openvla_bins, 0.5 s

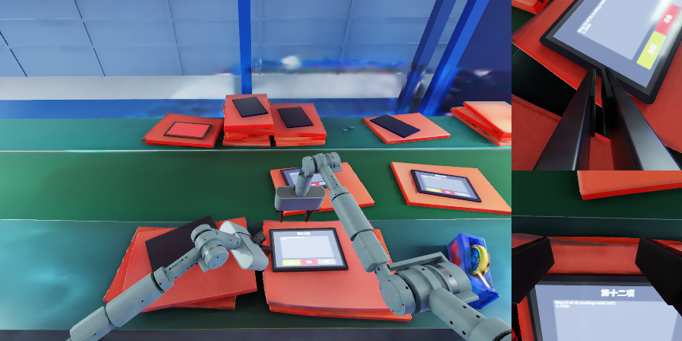R 143 175 912, -1 61 79, 100 -2 2, 88. L 35 269 810, 53 38 76, 54 54 -65, 5. Base. Camera 807, -1 -77 -64

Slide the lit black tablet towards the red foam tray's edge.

128 130 130 128 128 128 254 129 129 130 128 128 127 11 128 128 128
